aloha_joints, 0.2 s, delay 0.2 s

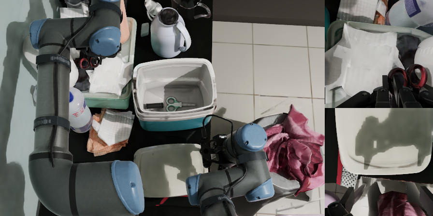R joints -76 -94 -126 -49 102 -84, 447 -174 77, -2 21 -98, 99 14 0, 88. L joints -83 -129 -50 -99 103 179, 728 218 226, -17 20 -97, -9 97 22, 10. Camera 146 -20 1382, 35 2 -94, 6 -100 0
[-1.455, -2.258, -0.869, -1.734, 1.794, 3.122, 0.12, -1.319, -1.649, -2.191, -0.848, 1.778, -1.470, 1.00]

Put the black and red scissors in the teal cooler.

[-1.460, -2.244, -0.855, -1.758, 1.792, 3.117, 0.00, -1.319, -1.649, -2.191, -0.848, 1.778, -1.470, 1.00]
